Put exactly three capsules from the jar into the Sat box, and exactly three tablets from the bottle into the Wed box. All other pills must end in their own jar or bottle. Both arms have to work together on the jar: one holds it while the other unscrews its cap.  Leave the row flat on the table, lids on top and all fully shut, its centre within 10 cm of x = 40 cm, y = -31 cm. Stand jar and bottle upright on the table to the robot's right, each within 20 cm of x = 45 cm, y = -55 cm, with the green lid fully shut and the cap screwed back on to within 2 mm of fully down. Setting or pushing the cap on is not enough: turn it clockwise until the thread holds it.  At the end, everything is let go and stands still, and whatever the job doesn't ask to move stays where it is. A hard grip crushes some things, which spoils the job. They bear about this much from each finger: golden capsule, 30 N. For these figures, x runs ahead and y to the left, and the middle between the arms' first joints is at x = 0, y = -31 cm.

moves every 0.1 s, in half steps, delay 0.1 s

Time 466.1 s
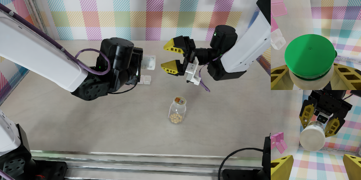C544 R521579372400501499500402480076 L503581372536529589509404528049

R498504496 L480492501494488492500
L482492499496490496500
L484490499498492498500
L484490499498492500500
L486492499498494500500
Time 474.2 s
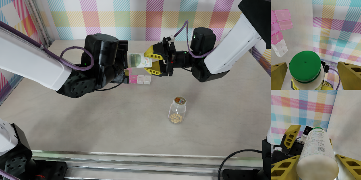C544 R506581369400501497500599517049 L492580373531531590500405533079

hold
hold
hold
L495496512500502498500
L489490523
L489482525
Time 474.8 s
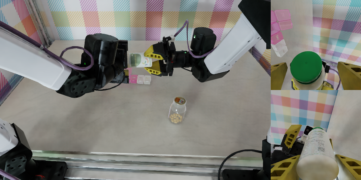C544 R506580369400501497500598518049 L492580373531531590500405533079

L495474518
L505476510
L506482508
L508488508
L506490508
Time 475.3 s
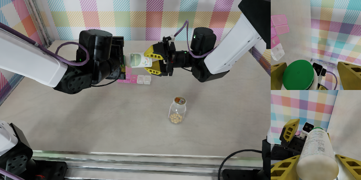C544 R506580369400500497500598518049 L489578376531530590499405532079

L504488508
L503486510
L496484508
L492484506
L488482505
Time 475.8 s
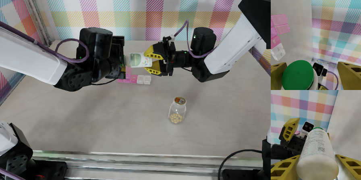C544 R506580369400500498500598519049 L489578376532532589500406534079

L486480505
L486478507
L486476507
L486472507
L486466507
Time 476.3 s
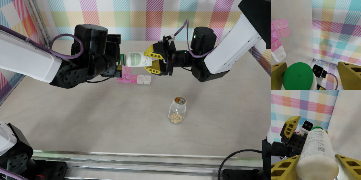C544 R506580369400500498500598520049 L486577377531534589502406535079

L489460509
L491454513504500496500
L495448514
L499444516
L503446514
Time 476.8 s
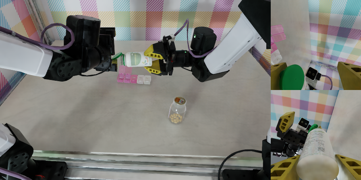C544 R506580370400500498500598519049 L482571379529532590500406534079

L505454514
L505466512
L505470510
L504478506
L502486504
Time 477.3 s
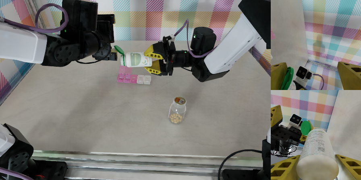C544 R506580370400500498500598519049 L482563382530532590500406533079

L502490502
L502490502
L502488502
L502490502
L502490502
L502490502
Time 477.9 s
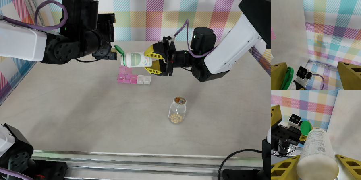C544 R506580370400500498500598519049 L482563382530533589501406534079

L502490502
L502490502
L502490502
L502490502
L502490502
L502492502
L502492502
L502494500
L502494500
L502494500
L502494500
L502494500
L502494502
L502494502
L502494500
L502494500
L502494500
L492494500
L484496501
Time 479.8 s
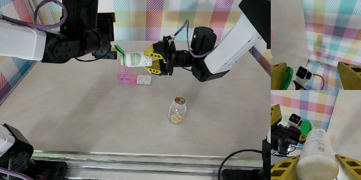C544 R506580369400500498500598519049 L482562382530533589501406534079

L472498500500504506500
L462504498499508514500
R500500500496506498490 L460516496494516536495
R498494500496514498490 L460538494489524557495
R496484502496530500490 L470564494481536585493
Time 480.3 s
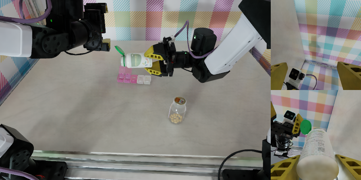C544 R506581369400501499501599517049 L477554383532527591503404527077

R492468504498546500490 L475586491474544606500
R484460505498562500490 L483600489471554618495
R481456511496574500490 L485620491468562626500
R481464521494584502490 L483646491462570629494
R486474533490592503490 L479656487458576629495
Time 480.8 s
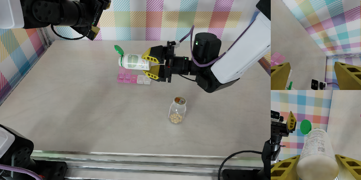C544 R503579364403505525508599511049 L474551387534542584557420517068

R488488541488596503490 L477654485457584621495
R493492545486600505490 L477650481457590615500
R499502548484598507490 L475652481456598607500
R505508548483598511490 L475654477454604599500
R509526550479592513490 L473656478453612589500
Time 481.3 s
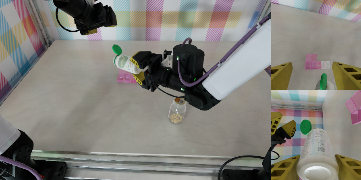C544 R495581363425513565515599497049 L473563394531570564595472484063

R505542552475584518490 L474654475451616581500
R507558548471570518490 L476648471450610569500
R510564539469558520490 L480640463449604559500
R510550531475542520490 L479624451451582545500
R503538524481530519490 L479610445452564535500
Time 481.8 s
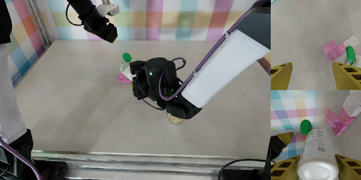C544 R495593367455525586507597476049 L472577402528587539573507432063

R499520518489520517490 L476592437455542525500
R493504514495514512490 L478580437457524519500
R489494513501510510490 L478576435459514515500
R487490513503508510490 L480574439461506512500
R487490511502508508490 L480576441461504512500
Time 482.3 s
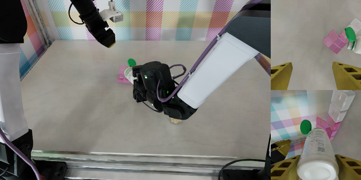C544 R497597369461530587501595468049 L471580402527591531556511418063

R487490511502506508490 L481576443461502510500
R489492509502506506490 L481570445463502510500
R494496506 L483552451468500508500
R498498504 L485530459478500505500
L492516468486500505500
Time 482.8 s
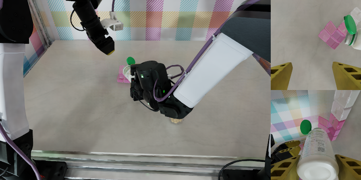C544 R495596370463528589497595469049 L470588398525595520555503416063

L495508478490500503500
L497500490
L500498496
L502496502
L502496504
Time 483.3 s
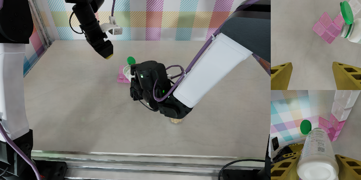C544 R495596370464528589497595469049 L469590394523596514555499416063

L502496504
L502496504
L502496504
L502496504
L502496504
L502496504
L502496504
L502496504
L500496504
L502496504
R500492502512488471490 L500496504
R500484502523480443490 L500496504
R500488502533472416490
R502492504538468402490
R504496502540466395490
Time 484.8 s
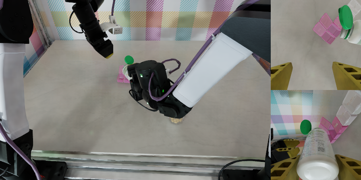C544 R495596370463528589522595479049 L469590395523596514555499416063

R504500504540464391490
R504502504539464389490
R504502504539464389490
R506504502541462387490
R508504504539462387490
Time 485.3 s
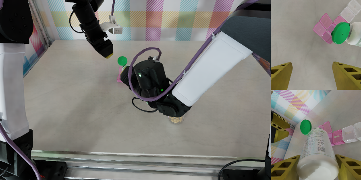C544 R494598370462530588575566510049 L469589395523596514555499416063

R508504504539460387490
R508502506539460389490
R508506506539460389490
R510508507542460391490
R510506507529470420490
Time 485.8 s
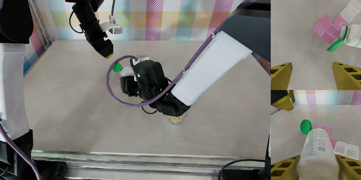C544 R494600370462534586592504539049 L469589395523596514555499416063

R510504507517482449490
R510504507508490471490
R510504507503496482490
R510504507501498488490
R510504507500498492490
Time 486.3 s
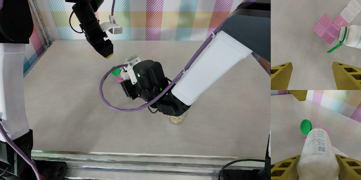C544 R495600370462534586585477547049 L469589395523596514555499416063

R508502506
R504500502
hold
R498496498
R500494500
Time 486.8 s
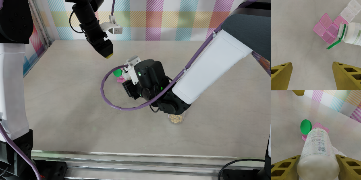C544 R496601371463536585584473548049 L469589395523596514555499416063

R500494500
R500494500
R500494500
R500494500
R500494500
R500494500
R500494500
R500494500
R500494500
R500494500
R500494500
R500496500
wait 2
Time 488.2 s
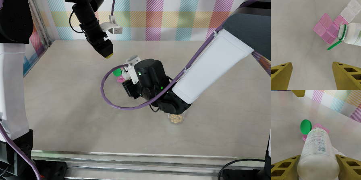C544 R496601371462536585584473548049 L469589395523596514555499416063

hold
R500496500482518539490
R500494500463534580490
R498494500449546613490
R498496500442552628490
R498502500436556634490
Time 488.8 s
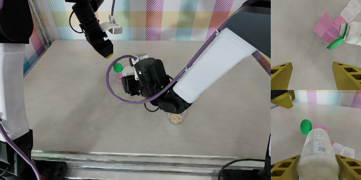C544 R495599371462535586592511536049 L469589395523596514555499416063

R498502500434558638490
R496500500434558640490
R496498502434560642490
R496500502434560642490
R496504502432560642490
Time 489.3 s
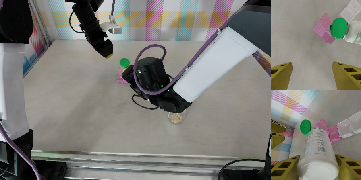C544 R495599371463536586555583489049 L469589395523596514555499416063

R498504502450544601490
R498504502468528562490
R498504502482514531490
R498504500491508515490
R498504500494504506490
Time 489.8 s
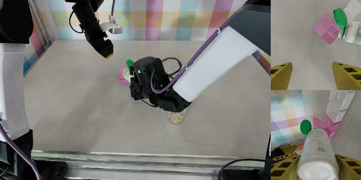C544 R495599371463536585503592462049 L469589395523596514555499416063

R498504500
hold
hold
hold
hold
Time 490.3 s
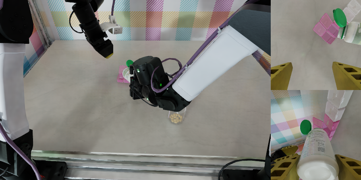C544 R495599371463537585500592460049 L469589395523596514555499416063

hold
hold
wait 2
R500500502518484459490
R500498502533466418490
R502498502547452385490
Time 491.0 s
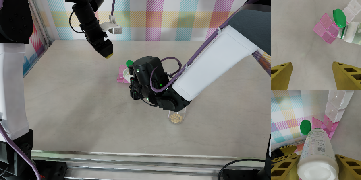C544 R495599371464538585508592463049 L469589395523596514555499416063

R502500500554444368490
R502498498558440360490
R502496500561438356490
R502494500561436356490
R502492502563434356490
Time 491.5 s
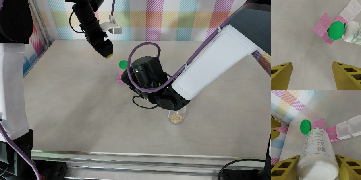C544 R495600371464540584572569498049 L469589395523596514555499416063

R502492502563434356490
R502494504563434356490
R500492504546452395490
R500492502530468434490
R500492502516484465490
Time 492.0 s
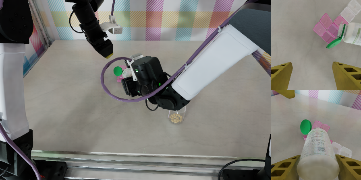C544 R496601371464541584589486544049 L469589395523596514555499416063

R500490504509490483490
R500490504506494492490
R498490504506496496490
R498490502
R498492502
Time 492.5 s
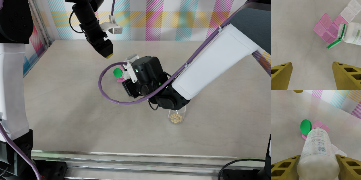C544 R496601371464541584583473548049 L469589395523596514555499416063

R498492502
R498492502
R498496500
R498496500
R496496500
R498496500
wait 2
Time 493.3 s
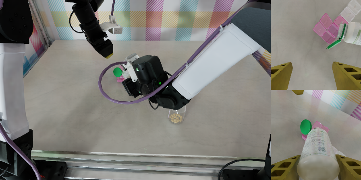C544 R496600371464541584583473549049 L469589395523596514555499416063

hold
hold
hold
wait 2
R500500498480518539490
R498496498463536580490
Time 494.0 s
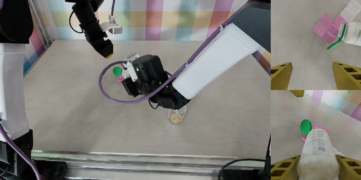C544 R496600371464540584584475548049 L469589395523596514555499416063

R498498498449550611490
R498500498441558626490
R498506498436560632490
R498506498434562636490
R498506498434564636490
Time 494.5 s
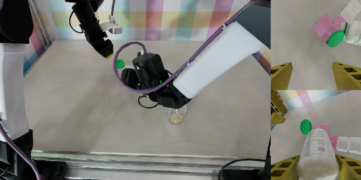C544 R495598371463538584588545518049 L469589395523596514555499416063

R498506500432564636490
R500510500432564636490
R500514500430564636490
R502516498448548597490
R502516498465530556490
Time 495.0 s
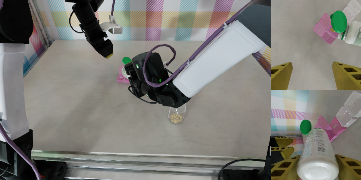C544 R494596371462538585522592469049 L469589395523596514555499416063

R504518498479516525490
R504518498487508509490
R504518498490504501490
R504518498492504496490
R504516498494502494490
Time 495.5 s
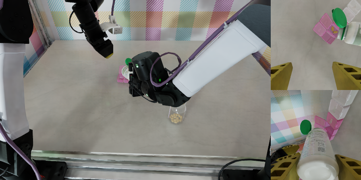C544 R494597372463539584500591458049 L469589395523596514555499416063

R504514498496500494490
R504512498
R502508498
R500504500
hold
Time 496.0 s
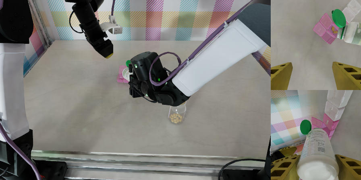C544 R494598371464542583502590456049 L469589395523596514555499416063

hold
hold
R500502500518482461490
R500504500535464422490
R500504500549448389490
R502506500556440372490
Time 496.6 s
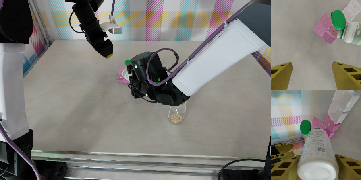C544 R494598371464542583515591461049 L469589395523596514555499416063

R502506500560436364490
R502506500562434360490
R502506500563432356490
R504506500563432356490
R504506500563432356490
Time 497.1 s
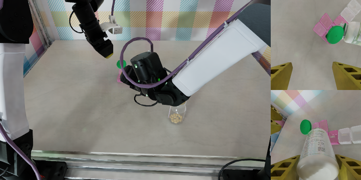C544 R495599371464542583586549513049 L469589395523596514555499416063

R504506500563432356490
R504506500546450395490
R504506500530468432490
R504506500516484465490
R504506500509492481490
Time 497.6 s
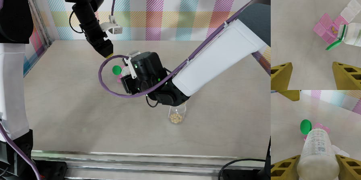C544 R495599371463542583586482547049 L469589395523596514555499416063

R504506500505496490490
R504506500504498494490
R504506500
R504506500
R504504500
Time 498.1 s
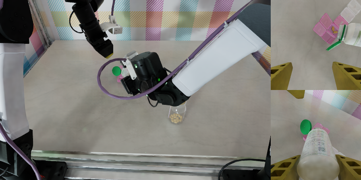C544 R495599371463542583583475549049 L469589395523596514555499416063

R504506500
R504506500
R504508500
R502508500
R502506500
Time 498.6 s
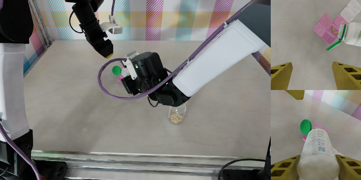C544 R495599371463541583583475549049 L469589395523596514555499416063

R502506500
R502506500
R502504500
hold
hold
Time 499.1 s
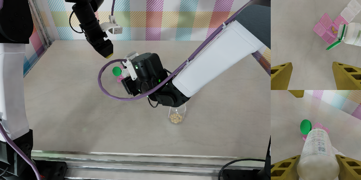C544 R495599371463542583583475549049 L469589395523596514555499416063

hold
R500498498482518537490
R500496498465536576490
R498494498450552607490
R498494498443560626490
R496494498440564632490
